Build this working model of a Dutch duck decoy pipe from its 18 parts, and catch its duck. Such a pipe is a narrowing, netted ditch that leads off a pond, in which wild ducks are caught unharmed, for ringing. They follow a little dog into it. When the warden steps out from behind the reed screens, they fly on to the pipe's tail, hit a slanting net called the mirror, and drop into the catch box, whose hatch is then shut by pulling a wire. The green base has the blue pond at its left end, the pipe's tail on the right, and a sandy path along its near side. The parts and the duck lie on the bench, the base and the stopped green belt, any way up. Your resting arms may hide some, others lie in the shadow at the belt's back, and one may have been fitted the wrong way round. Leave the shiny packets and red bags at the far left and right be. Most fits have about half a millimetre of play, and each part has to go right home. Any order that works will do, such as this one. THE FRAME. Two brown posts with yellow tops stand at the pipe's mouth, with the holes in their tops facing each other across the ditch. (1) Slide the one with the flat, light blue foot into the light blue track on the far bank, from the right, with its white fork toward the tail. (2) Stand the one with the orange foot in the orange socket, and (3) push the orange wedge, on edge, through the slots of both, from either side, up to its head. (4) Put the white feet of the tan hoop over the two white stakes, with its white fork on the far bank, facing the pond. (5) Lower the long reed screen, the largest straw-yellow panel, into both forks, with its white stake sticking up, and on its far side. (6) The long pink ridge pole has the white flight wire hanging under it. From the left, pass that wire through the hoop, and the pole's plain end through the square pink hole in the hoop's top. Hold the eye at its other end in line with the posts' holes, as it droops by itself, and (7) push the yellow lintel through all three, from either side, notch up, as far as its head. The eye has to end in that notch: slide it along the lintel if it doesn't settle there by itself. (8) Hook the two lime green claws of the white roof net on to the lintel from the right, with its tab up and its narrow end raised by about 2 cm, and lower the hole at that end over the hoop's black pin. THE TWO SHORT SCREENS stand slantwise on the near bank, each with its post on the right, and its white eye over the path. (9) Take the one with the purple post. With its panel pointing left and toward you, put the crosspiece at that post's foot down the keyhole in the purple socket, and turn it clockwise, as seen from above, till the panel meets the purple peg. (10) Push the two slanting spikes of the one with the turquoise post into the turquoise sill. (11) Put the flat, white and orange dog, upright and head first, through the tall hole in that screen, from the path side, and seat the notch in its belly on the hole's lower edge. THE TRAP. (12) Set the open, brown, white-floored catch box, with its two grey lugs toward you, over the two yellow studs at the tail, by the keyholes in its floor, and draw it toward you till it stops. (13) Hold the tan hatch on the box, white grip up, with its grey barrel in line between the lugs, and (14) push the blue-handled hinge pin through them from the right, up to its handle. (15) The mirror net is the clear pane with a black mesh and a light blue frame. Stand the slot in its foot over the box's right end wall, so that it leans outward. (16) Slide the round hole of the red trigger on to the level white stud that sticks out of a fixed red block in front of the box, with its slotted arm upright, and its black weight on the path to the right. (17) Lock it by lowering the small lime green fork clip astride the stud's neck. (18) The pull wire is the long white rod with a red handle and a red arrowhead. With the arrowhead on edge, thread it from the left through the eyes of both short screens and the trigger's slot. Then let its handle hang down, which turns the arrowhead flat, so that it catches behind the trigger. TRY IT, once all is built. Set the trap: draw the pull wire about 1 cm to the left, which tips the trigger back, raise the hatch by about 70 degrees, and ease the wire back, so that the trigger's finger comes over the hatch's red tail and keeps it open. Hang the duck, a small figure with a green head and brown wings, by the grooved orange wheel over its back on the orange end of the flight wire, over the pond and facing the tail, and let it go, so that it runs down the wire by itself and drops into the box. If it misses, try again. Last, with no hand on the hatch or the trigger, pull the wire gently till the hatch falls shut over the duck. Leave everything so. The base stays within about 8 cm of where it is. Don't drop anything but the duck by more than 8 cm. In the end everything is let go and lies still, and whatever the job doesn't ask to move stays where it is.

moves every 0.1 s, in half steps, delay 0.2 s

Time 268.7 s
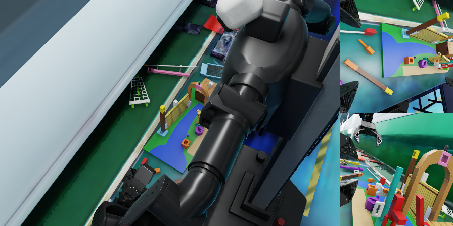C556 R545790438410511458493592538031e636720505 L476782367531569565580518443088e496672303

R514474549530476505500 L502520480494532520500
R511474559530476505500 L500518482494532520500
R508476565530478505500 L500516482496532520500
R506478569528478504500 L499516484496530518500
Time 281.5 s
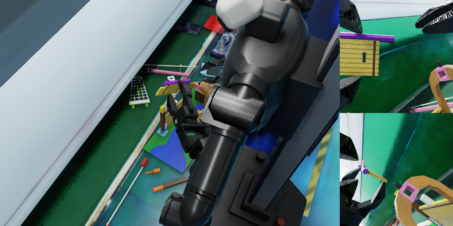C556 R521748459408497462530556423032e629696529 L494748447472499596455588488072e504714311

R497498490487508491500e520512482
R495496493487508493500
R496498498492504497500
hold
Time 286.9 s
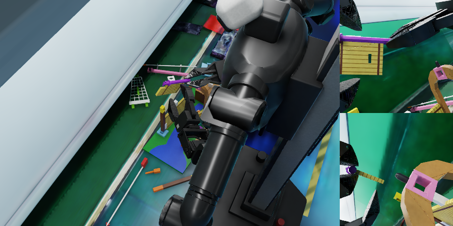C556 R505747452405499468528546416012e636714513 L496747442472499596455588488079e505710308

L503502488
L503502488
L505502488
L503504492
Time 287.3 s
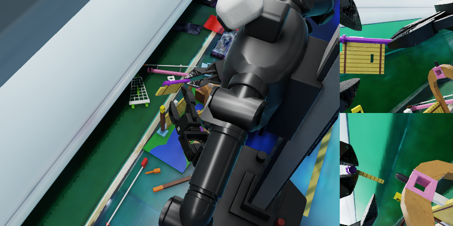C556 R505747452405499468528546416012e636714513 L496747439472499596455588488079e504708307

L502502496
hold
hold
hold
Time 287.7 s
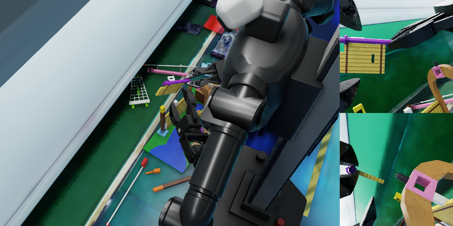C556 R505747452405499468528546416012e636714513 L497747438472499596455588488079e504706306

hold
L494518477497498484460
L488534455493496467460
L488546449491496463460
L490546455491496463476
R510502495511496513490 L492550459491494463488
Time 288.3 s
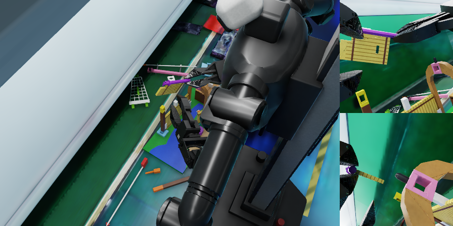C556 R505747452405499468528546416012e636714512 L495752432470506595469594484047e503701305

R521506490520490524490e499510492 L489548463493494463495
R523516490526488524490e495512493 L487546467493494463500
R521516494526490526490 L483542468493494465500
R521512494526490528490 L482538472495494465500
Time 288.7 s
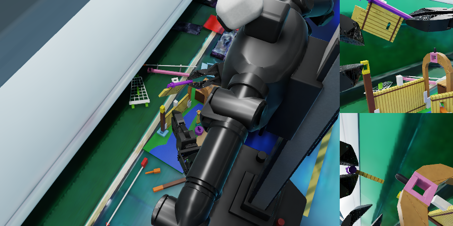C556 R508747449408492463526557422012e635715512 L493763423470520593498598478031e501693303

R521512492526488526490 L478538472495494465500
R521510492526486524490 L474534472493494465500
R519508492526486526490 L472530471493494465500
R519508494526488526490 L470524471495492465500
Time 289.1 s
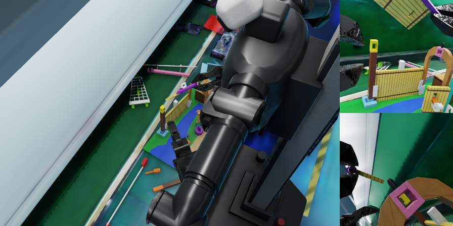C556 R513748447414482453519575436012e633717512 L491772417473533590526593474030e498686303

R517506493526488526490 L466522471495492465500
R517504491528486525490 L467516469495494465500
R515504493528486525490 L465510467493492467500
R515504493526484524490 L463506465493492467500
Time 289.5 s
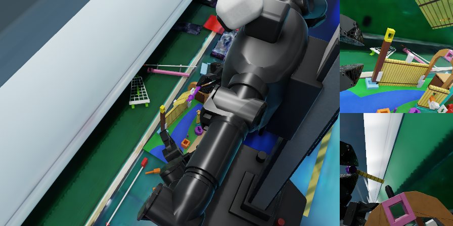C556 R517749445423476441509588453012e630719514 L487778411479543588553581473030e496680303

R515504493526484524490 L467502465495492465500
R513502493528484525490 L463498461495492465500
R513502491528484525490 L463494459495492465500
R513498491528484525490 L464492455495492465500
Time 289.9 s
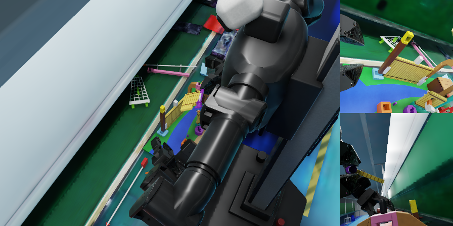C556 R521750443435476428497596471012e626719517 L482779404487552585574562474030e495673304

R513498491526482524490 L466490453497492466500
R511498491526482524490e487500509 L468488449497492466500e489474511
R509498489528482523490e487500509 L471488445495492465500e487474511
R507496489528484523490 L477488438495494465500
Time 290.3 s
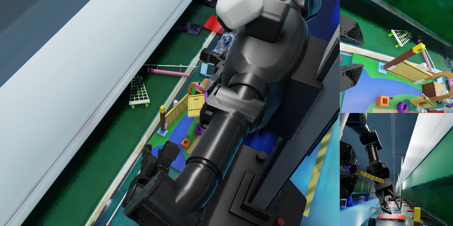C556 R524751440448482416483598489012e623718520 L476777396497556583589539477030e495668304

R507496491528482523490 L480486436495492465500
R507498489528480523490 L484488430495492463500
R505498488528480523490 L492490427495492463500
R505498488526480520490 L494498451496494480500
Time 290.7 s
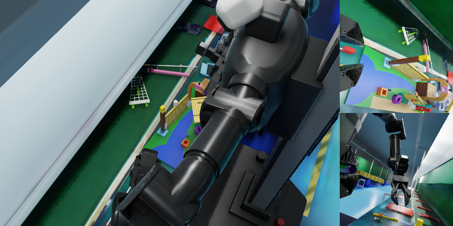C556 R526751438462492408468595505012e620717523 L473774384508557582598512482030e493664306

R505500486526480520490 L498502482
R503500486528480521490
R501500484528480521490
R501498484528478521490
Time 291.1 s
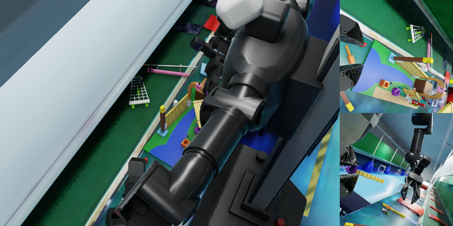C556 R527751435476506403453587517012e615717526 L472773376513558581599500485030e493663306

R499498484526478520490
R497498484526478520490
R498500482526476518490
R496500482526476518490
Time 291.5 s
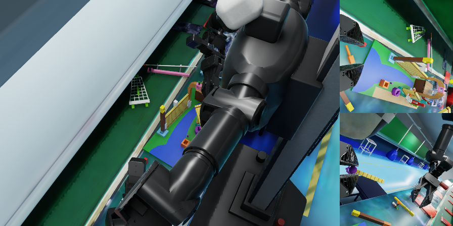C556 R528752432488523403439575525012e607719528 L472773377513558581599500485030e493663306

R491500483526476520490
R492502481526474518490
R492504481526474518490
R490504481524474518490
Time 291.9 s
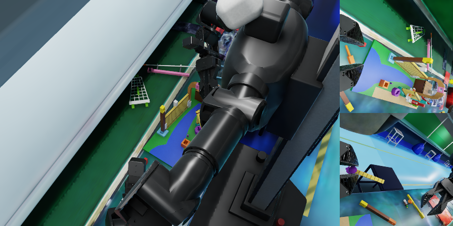C556 R527753429501541409426562527012e594722528 L472773377513558581599500485030e493663306

R490506481524474518490
R490508479524472518490
R492510481525470516490
R491512483523468514490
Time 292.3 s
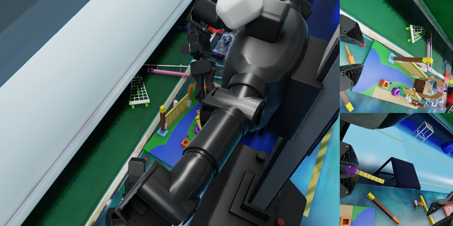C556 R525755426510557419415547523012e576723527 L472773377513558581599500485030e493663306

R487514485523470516490
R487520489523470516490
R491522489521468514490e414440494
R491528493519466514490e422434495
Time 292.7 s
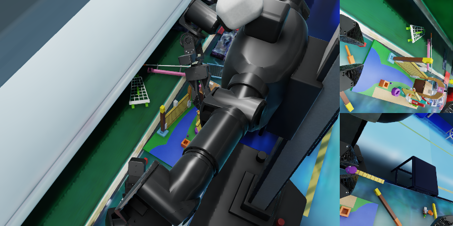C556 R523757422519571432407534510012e557718524 L472773377513558581599500485030e493663306

R488530501519466514490
R489534507515466515490
R491536509513464515490
R498540520511464515490
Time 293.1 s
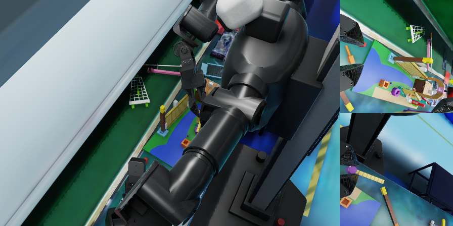C556 R521762420525580446403524490012e543707523 L472773377513558581599500485030e493663306

R500542524507464515490
R505544539503466514490
R508542545501472514490
R507532537501482508490
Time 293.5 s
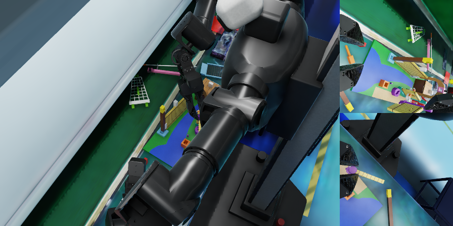C556 R520769423528586457407513465012e539700523 L472773377513558581599500485030e493663306

R509522531498488504490
R508518529495490506490
R507518531498492504490
R506514523500492504490
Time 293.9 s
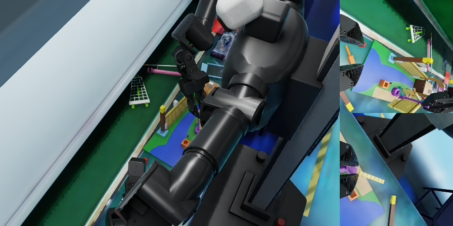C556 R522774429528587459412506453012e543698527 L472773377513558581599500485030e493663306

R502512520500496504490
R503508516498496502490e519506510
R503508514
R503508510498498502490
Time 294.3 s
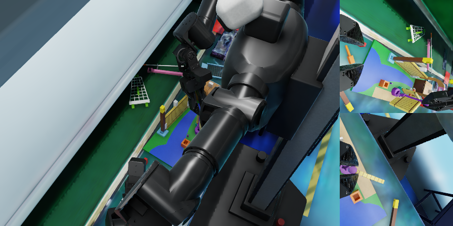C556 R523776433528587459415502448012e547697530 L472773377513558581599500485030e493663306

R503508512500496504490
R505508512500496502490
R503506508
R499504506
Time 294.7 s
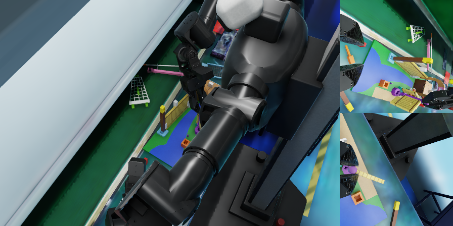C556 R524777435527587458416500446012e549698532 L472773377513558581599500485030e493663306

R500502504
R500502504
R500502504
R500502504
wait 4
R500508500
R500512500
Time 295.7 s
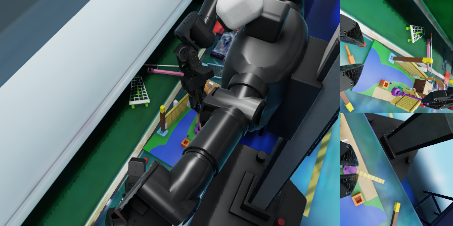C556 R524778435527587458416500445012e550698532 L472773377513558581599500485030e493663306

R502514498
R502508498
R502508498
R500510498
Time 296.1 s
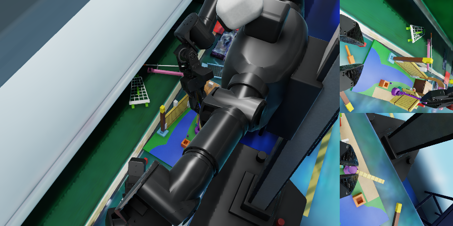C556 R524780436527587459416500445012e550698532 L472773377513558581599500485030e493663306

R500512498498500500490
R500510498
R502506498
hold
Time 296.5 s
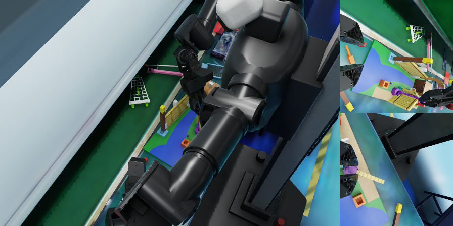C556 R524781436527587458416500445012e550699532 L472773377513558581599500485030e493663306

hold
hold
R500500496498502502490
hold
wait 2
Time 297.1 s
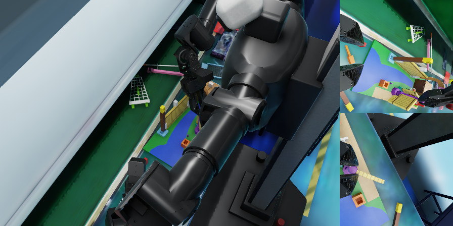C556 R524782436527586457416499446012e551699532 L472773377513558581599500485030e493663306

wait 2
R500502498
hold
R500510500
R500518500
R502516500
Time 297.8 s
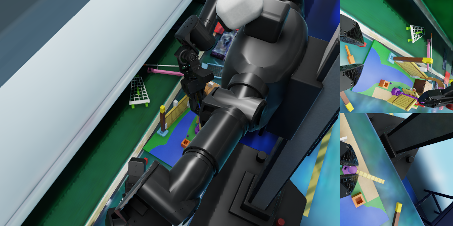C556 R524782435526586457416499446012e551700532 L472773377513558581599500485030e493663306

R500518502
R497524506
R497526508
R497526512504504498490
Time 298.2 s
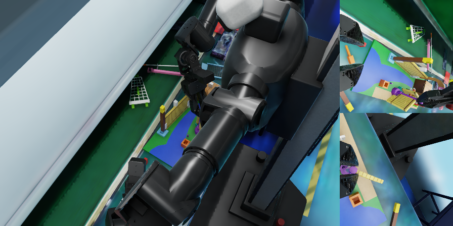C556 R524783434527586456417498445012e551700532 L472773377513558581599500485030e493663306

R495528514504504498490
R495532516506504499490
R494536518506506499490
R494540518506506499490
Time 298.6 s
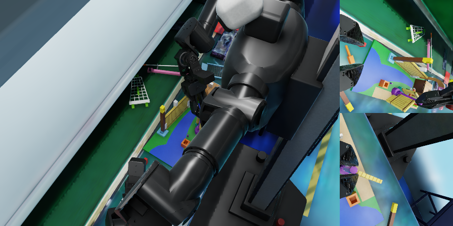C556 R525783433528585455417497444012e551701531 L472773377513558581599500485030e493663306

R492538517506506501490
R500500500500500500490
R500500500
R494508501
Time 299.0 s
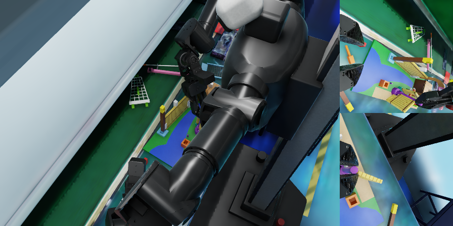C556 R525783433528585455417498444012e551701531 L472773377513558581599500485030e493663306

hold
hold
hold
R498496504494502497490
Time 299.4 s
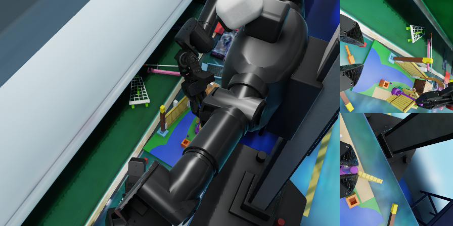C556 R525783433528585456417498444012e551701531 L472773377513558581599500485030e493663306

R495492508491502493490
R493498513491504491490
R493502511491504493490
R495504510493504493490
R495502506
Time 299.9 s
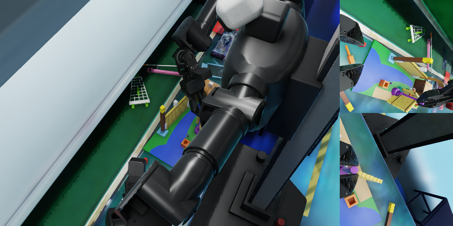C556 R525783434531581450417498445012e553702532 L472773377513558581599500485030e493663306

R498500502
hold
hold
R500500500
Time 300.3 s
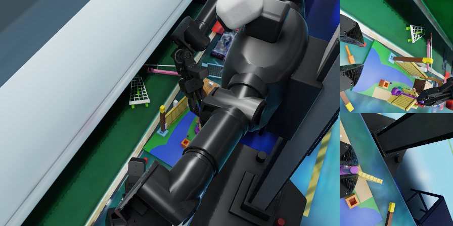C556 R524783435532579448416499446012e554702532 L472773377513558581599500485030e493663306

R500504502
R500506502
R500508502
R500508500
R500510500
R500510500
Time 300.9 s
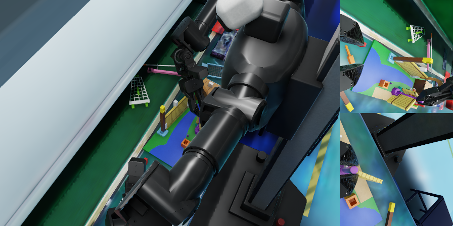C556 R524784435533579447416499446012e554703532 L472773377513558581599500485030e493663306

R498508502
R498506502
R498506502
R498504500
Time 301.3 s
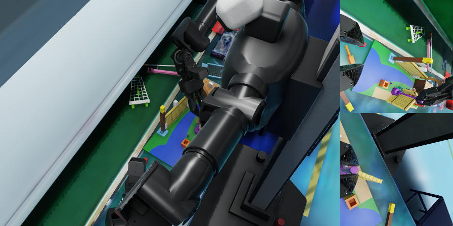C556 R524784435533579448416499446012e554703532 L472773377513558581599500485030e493663306

R498504500
R498504502
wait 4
R498506502
R496510502
R496514502502500500490
R498510500504500500490
R498504500
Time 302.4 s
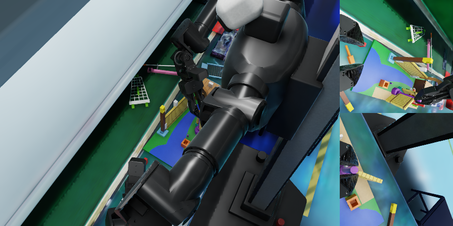C556 R524787435533579448416499446012e554704532 L472773377513558581599500485030e493663306

R498504500508500505490
R498508502511500509490
R500508500513498511490
R498506500513498509490
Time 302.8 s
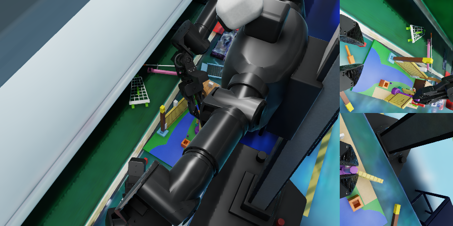C556 R524789435531582451415500447012e552704531 L472773377513558581599500485030e493663306

R498504500510500505490
hold
hold
hold
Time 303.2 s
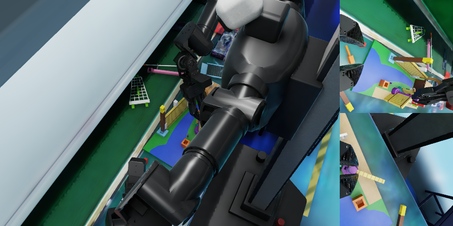C556 R524789435527586457416500446012e551703530 L472773377513558581599500485030e493663306

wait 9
R502504502500498502490
R502506502
R502504500
R502504500
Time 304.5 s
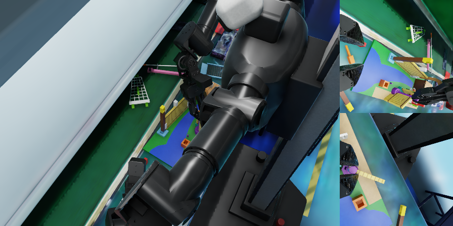C556 R524789435527586457416499446012e551703530 L472773377513558581599500485030e493663306

R500504500500514500490
R500504500500526500490
R500504500500532500490
R500504500500532500490
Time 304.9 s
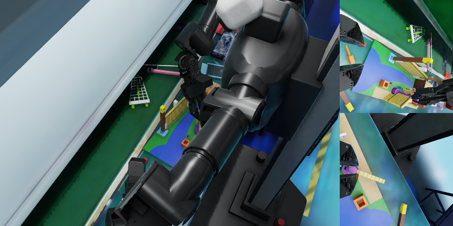C556 R524789435524586456413499450012e552703531 L472773377513558581599500485030e493663306

R500504502500532500490
R500504502500532500490
R500504500500532500490
R500504500500532500490
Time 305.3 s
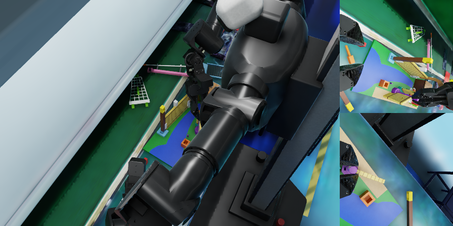C556 R523789435514586451404499471012e559705533 L472773377513558581599500485030e493663306

R500504500500532500490e538528499
R500502500500532498490e538530497
R500502500498532498490
R500502500498532500490
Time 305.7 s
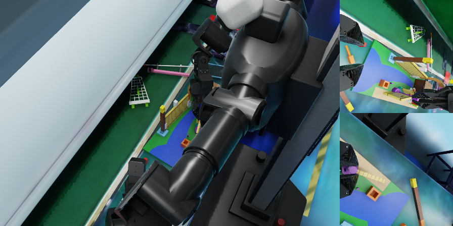C556 R523789435502586450400499493012e565709534 L472773377513558581599500485030e493663306

R500502500500532500490
R500502500500532500490
R500502500500532498490
R500502500498530498490
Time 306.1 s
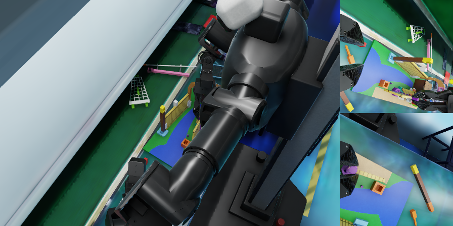C556 R523789435491586450401499516012e572715533 L472773377513558581599500485030e493663306

R500502500498530500490
R500502502500532500490
R500502502500532498490
R500500500498532498490
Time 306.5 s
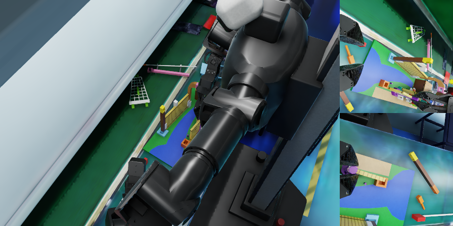C556 R522790435480586453407499537012e579722529 L472773377513558581599500485030e493663306

R500500500498532498490
R502500500498532500490
R502500500498520500490
R502500498498506498490
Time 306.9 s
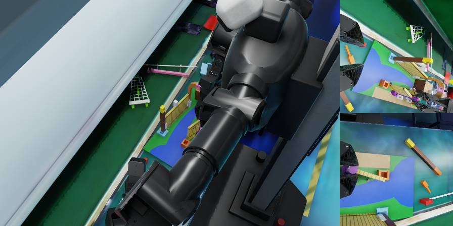C556 R522790435470586459418499557012e587731521 L472773377513558581599500485030e493663306

Re494498503
hold
hold
hold
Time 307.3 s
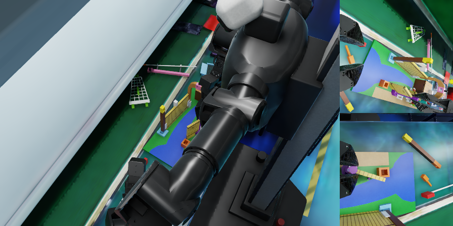C556 R522790435468586460421499561012e590734517 L472773377513558581599500485030e493663306

hold
R502500500500500500514
R500500500500500500510
R500500498500500500507
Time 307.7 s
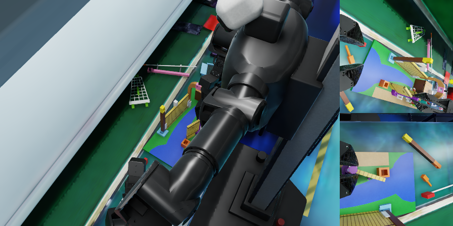C556 R522790435468586460421499561012e590734517 L472773377513558581599500485030e493663306

R503498494e497494508
R502498496e497494508
hold
R505482507
